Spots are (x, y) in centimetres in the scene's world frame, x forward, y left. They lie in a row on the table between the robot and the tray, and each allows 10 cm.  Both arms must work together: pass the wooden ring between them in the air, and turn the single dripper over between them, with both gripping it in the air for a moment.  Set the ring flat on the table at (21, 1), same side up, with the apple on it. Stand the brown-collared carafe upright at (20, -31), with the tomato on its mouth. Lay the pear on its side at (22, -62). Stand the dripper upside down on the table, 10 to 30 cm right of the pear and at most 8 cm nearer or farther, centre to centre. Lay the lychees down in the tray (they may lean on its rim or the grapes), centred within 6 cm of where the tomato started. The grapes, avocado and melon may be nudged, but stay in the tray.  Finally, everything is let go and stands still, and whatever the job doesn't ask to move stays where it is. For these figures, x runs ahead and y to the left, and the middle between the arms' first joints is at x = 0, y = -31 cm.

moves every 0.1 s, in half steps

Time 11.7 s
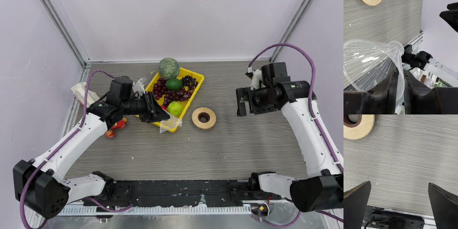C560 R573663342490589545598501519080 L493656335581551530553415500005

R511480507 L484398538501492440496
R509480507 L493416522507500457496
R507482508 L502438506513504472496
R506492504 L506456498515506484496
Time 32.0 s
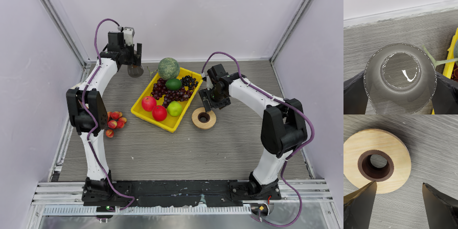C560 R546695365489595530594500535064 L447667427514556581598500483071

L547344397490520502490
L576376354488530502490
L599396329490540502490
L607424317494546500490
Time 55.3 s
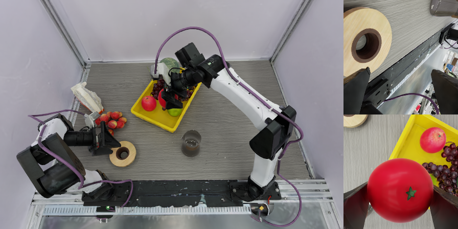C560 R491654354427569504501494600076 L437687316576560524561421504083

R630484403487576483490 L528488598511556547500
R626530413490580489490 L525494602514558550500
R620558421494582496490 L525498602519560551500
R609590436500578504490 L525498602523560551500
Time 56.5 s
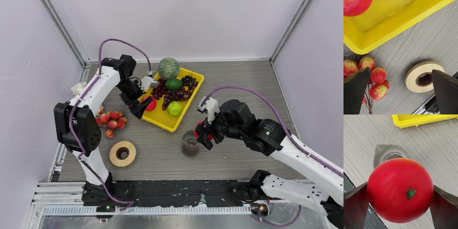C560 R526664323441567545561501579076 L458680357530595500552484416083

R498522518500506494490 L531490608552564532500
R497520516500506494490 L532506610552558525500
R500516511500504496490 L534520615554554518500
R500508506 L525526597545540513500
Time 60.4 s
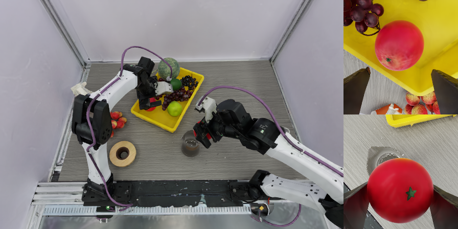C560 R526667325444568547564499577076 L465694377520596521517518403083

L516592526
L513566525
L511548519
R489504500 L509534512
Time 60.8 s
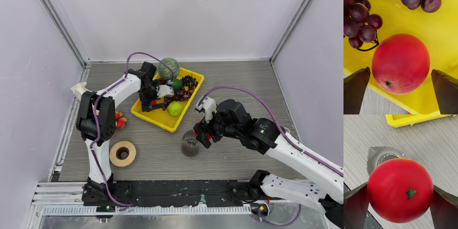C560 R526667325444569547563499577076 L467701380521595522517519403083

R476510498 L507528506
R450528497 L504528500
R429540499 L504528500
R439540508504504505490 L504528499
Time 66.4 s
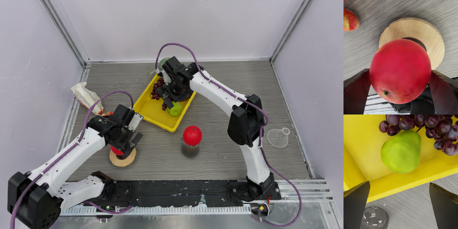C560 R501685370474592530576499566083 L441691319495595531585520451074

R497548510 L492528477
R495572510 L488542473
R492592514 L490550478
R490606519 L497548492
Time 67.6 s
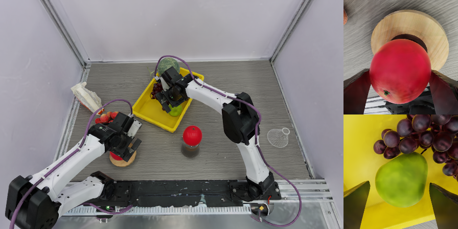C560 R498700374472590533576500565083 L439698316495595530585520451078

R509556495493500492500 L503514501502500499510
R509556495493500492500 L500510500
R511552494491500493500
R511540494493500494500
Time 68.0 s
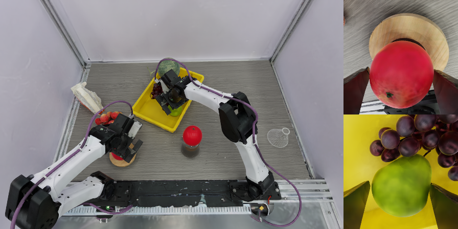C560 R498706374474592531576500566083 L439699316495595531585520451083

R508516497
R503498503 L499484496
R500490504 L500470494
R501490504501500502460 L499434492
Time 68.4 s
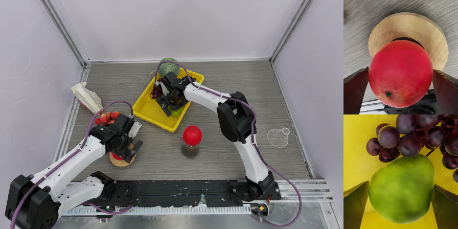C560 R499708373475592530575499566079 L439699316495595530584520450083

R501490504501500502460 L501400491
R501490502501500502460 L506400515499506498471
R501490502501500502460 L507424530495514498471
R498476501501500502460 L500454562484530497478
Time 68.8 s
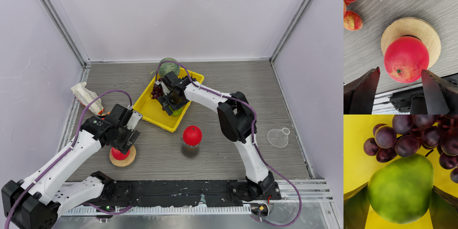C560 R499708374475592530576499565073 L442686319498594534584520450056

R497462499501500502460 L498464592480544492500
R497416499 L478462613478558487500
R497370499 L465456618482570481500
R499336498 L440450597485574478500
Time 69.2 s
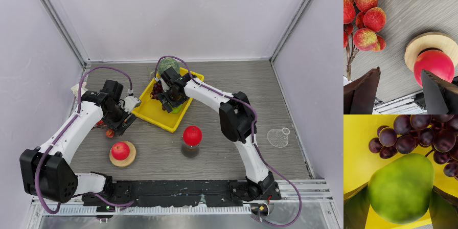C560 R499703374475592530576499565073 L438683335504597522576511436055

R505328492 L426452577487576477500
R542350465497506497490 L440466539487564481500
R575376444492512495490 L462478512488552485500
R625398417488522492490 L494486489491538488500
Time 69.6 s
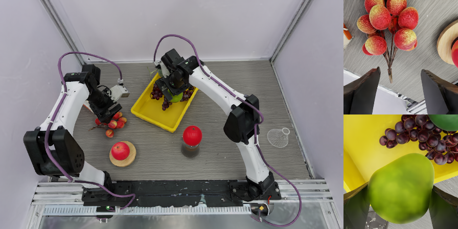C560 R499679376471589534576499565072 L425678348515598516560504420055

R655394406489530493490 L509486484494526489500
R672394400492536496490 L508486488497516491500
R671396404497540499490 L507486491497510491500
R670448407497540499490 L508486493497506492500
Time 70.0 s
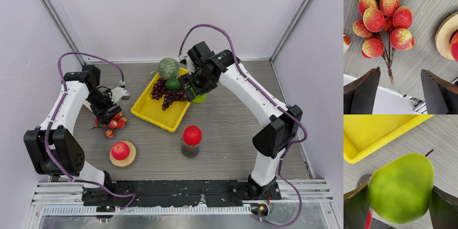C560 R526661361477590536585500552072 L426678347518598512551501414055

R668498406494540496490 L506486493497504492500
R667566408492540496490 L505488496497504492500
R656598421497540497490 L502494495
R650626432504538500490 L500500496
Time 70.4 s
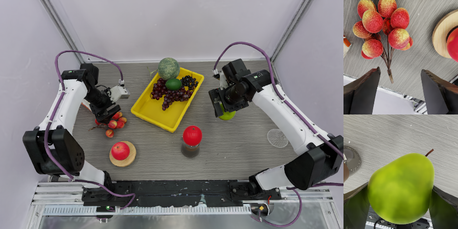C560 R551668345487593534593500536072 L426676346521597511550499413055

R644636440510536503490 L501502497
R634640452514530503490
R623640463514526503490
R581600487514514503490
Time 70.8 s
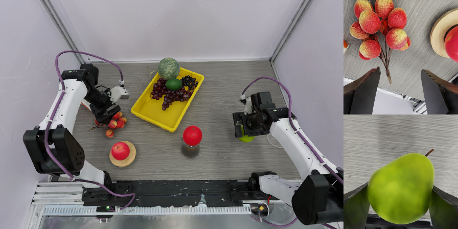C560 R578695329496594534599500511072 L426677346522597510549497413055

R549564505513504501490
R515522522515494501490
R501504525513492501490
R497500516509494501490
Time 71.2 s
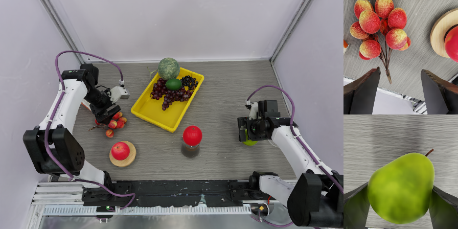C560 R582700330497592538599499511072 L426676346522597510549497413055

R497500510505496502490
R497502503
R496502501
R496502500
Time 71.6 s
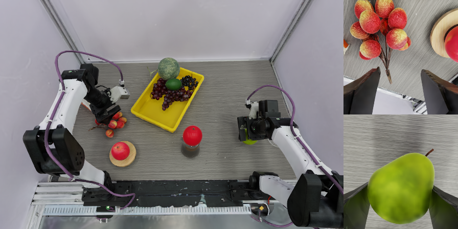C560 R582700331496592540599499512072 L426676346522597510549497413055

hold
hold
hold
hold
R500512500 L497514503
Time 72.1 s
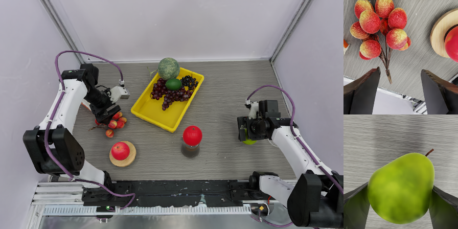C560 R582700331495591540599500512072 L426676346522597510549497413055

R500522500 L494528507
R500532500 L496552506
R500536500 L496574501
R500536504 L501594497
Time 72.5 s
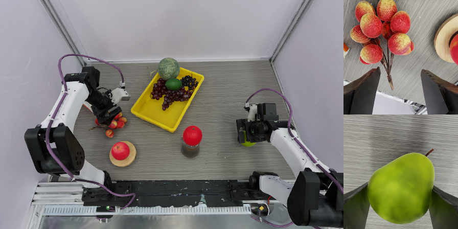C560 R582704330495592540599500512072 L426682347522597510549498413055

R500536506 L503600501
R499526509 L502594506
R499518509 L503586508
R499508509 L501562508
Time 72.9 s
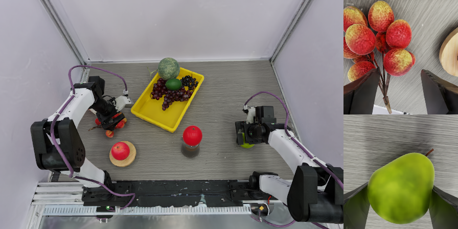C560 R582708330495592540599500512072 L426695347522597509550497413055

R500504506 L502544506
R500504504 L503526501
R500504500 L502518495
R500504500497500499514 L503518490
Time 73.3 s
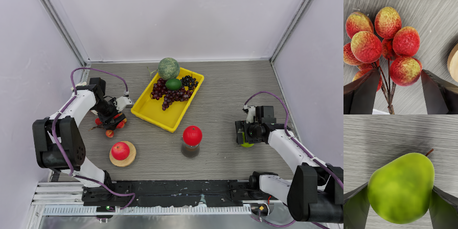C560 R582708331495591541599500512072 L426697349522597512550500413055

R499504498497500499512 L503518486
R500504500497500499512 L503518484
L502518482
L503514484
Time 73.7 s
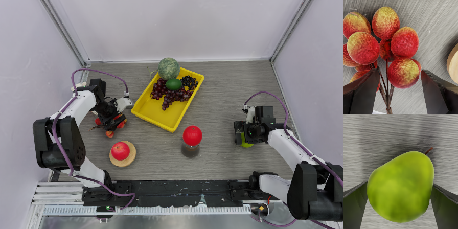C560 R582709331495592540599500512083 L426699348522597511550499413055

L503508490
L501502497
R502484499
R502470499
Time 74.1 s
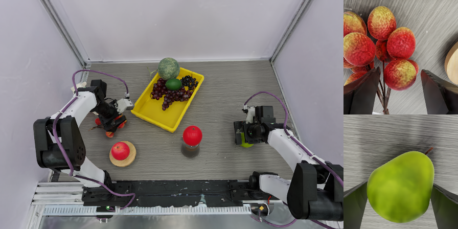C560 R582709331495592540599500512083 L426699347522597510550498413055

R500426496 L499500498501500502460
R502382495 L499500498501500502460
R523342500 L499500498501500502460
R543330495 L499500498500500500467
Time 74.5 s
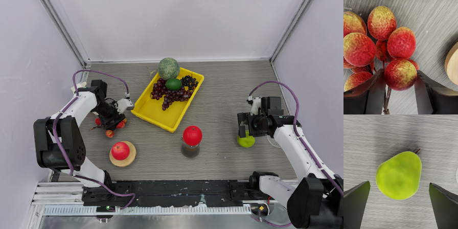C560 R582695334495589545599499512083 L426699347522597510550498413034

R551376483487500500500 L499500498500500500467
R543426473484498502500 L499500498500500500467
R517480464481494505500 L499488498
R500500466481492507500 L500476500
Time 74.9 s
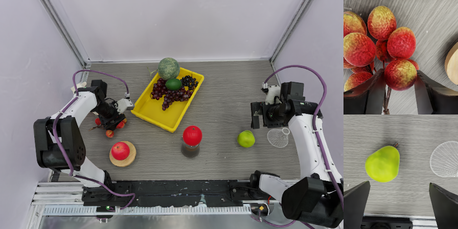C560 R591679335498590543600498509083 L426699347522597510550498413034

R494496477489492506500 L499436498
R493490488495494504500 L499394498
R497488492 L499354503
R498488494 L500332504
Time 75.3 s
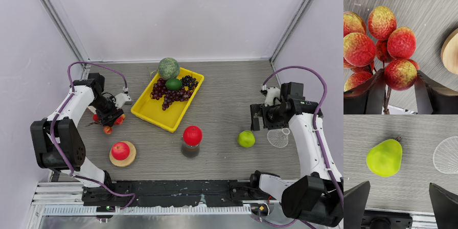C560 R590679333496592540599499512083 L426688349522597511550499413034

R499490496 L501334491
R499494496 L502344478
L507382472493500498490
L512416470491502499490
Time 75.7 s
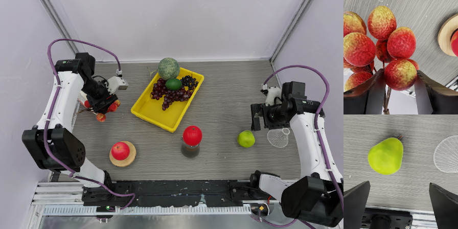C560 R590678333495592540599500512083 L426666351521596516550503413034

L542446480490514497490
L571452495493524498490
L609450519501538497490
L633450530507546495490
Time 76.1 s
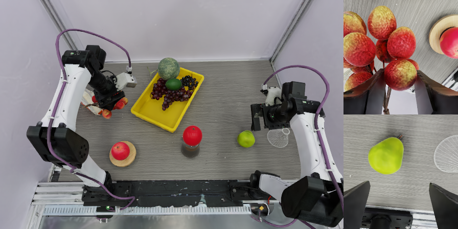C560 R590678332495592539599500513083 L438660352523597511537502407034

L642474533509548495490
L643498534508548493490
L643532534508550493490
L646552548513552489490
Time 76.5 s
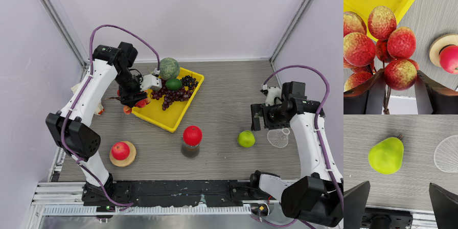C560 R590678332495592539599500513083 L460662355525597505512502401034

L642570556516550486490
L636584556518548485490
L600570546514536486490
L572546539512526487490
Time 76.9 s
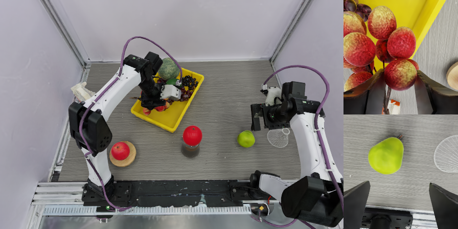C560 R590678332495592539599500513083 L476675359528596502492504400034

L542512532512516487490
L526492524510510488490
L518490515507506489490
L515490507503506490490
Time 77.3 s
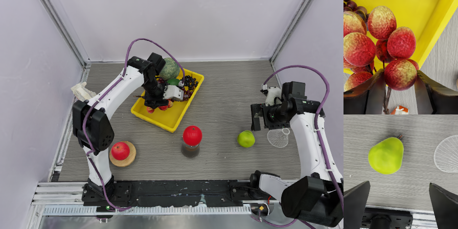C560 R590678332495592539599500513083 L479677362530595504487509401034

L515492505503506490490
L513492506501506491490
L510492505502504493490
L508492504
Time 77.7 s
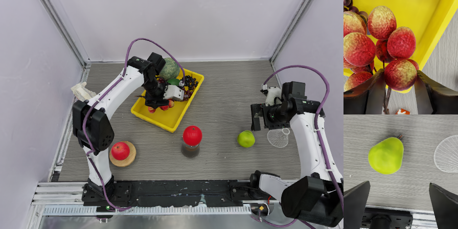C560 R590678332495592539599500513083 L481677362532595504485509401034

L504492505
L502494506
L500494506
L500494506
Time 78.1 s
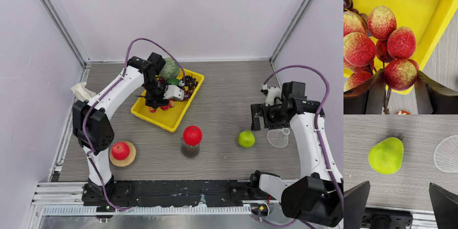C560 R590678333495592539599500513083 L481677362533594503485509402034

L500494506
L501496504
hold
hold
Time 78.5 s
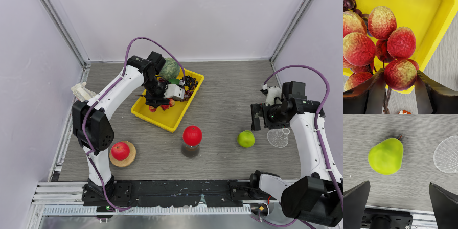C560 R590678333495592540599500513083 L482676363534594504485510402034

hold
L498512501
L498524501
L498538501
L496552495
L495562493
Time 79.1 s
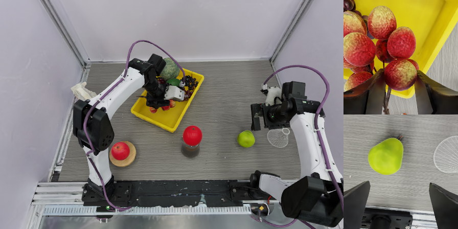C560 R590678333495592540599500513083 L482680363534594504485510402034

L496564495
L497564497
L497566499
L497560499
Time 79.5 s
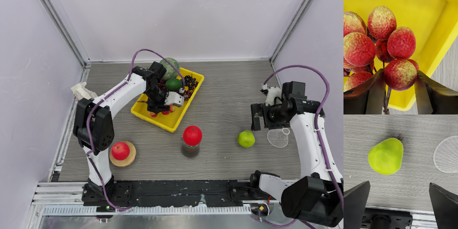C560 R590678333495592540599500513083 L482689362533594504485509402034

L498556501
L498542501
L497534499
L496526495
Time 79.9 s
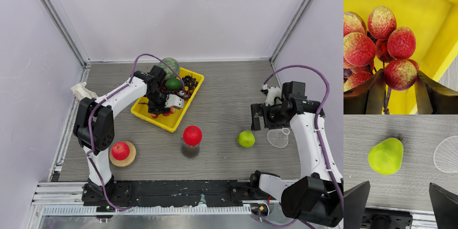C560 R590678333495592540599500513083 L482693363534594505485511402034

L495522493
L495522493
L495522493
L495522493497500503523
L495522493497500503523
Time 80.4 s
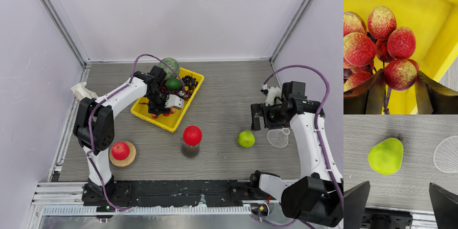C560 R590678333495592540599500513083 L482694363535594505485511402043

L495520493497500503522
L493514492
L493504494
L494500496
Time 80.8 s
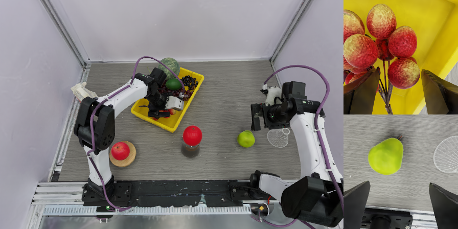C560 R590678333495592540599500513083 L482696363534594505485510402055

L494498496
L494498496
L496498495
L494486496
L492472496
L490448497
L494424500
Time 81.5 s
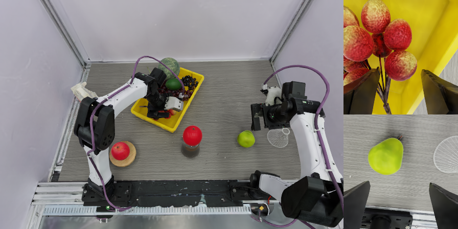C560 R590678333495592540599500513083 L481695361532595502485507401055

L485418499506500498529
L474424493506500498529
L438414472504500499521
L413394462505500496500
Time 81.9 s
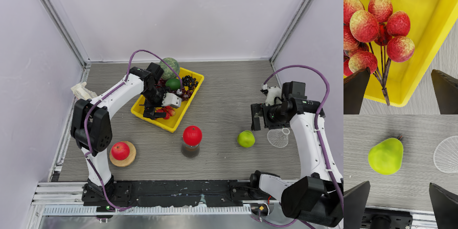C560 R590678333495592540599500513083 L477687361532595502485508401083

L398382450505500496500
L397384440
L428418444499506496500
L457448452495506498500
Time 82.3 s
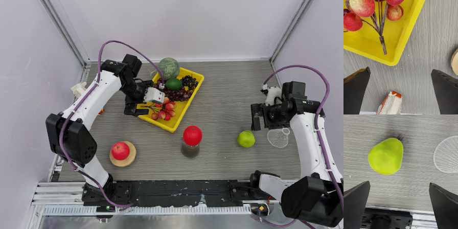C560 R590678333495592540599500513083 L461672356532595507488511401083

L486472469494508496500
L499480481496506495500
L506478487500504494500
L510478492502504493500
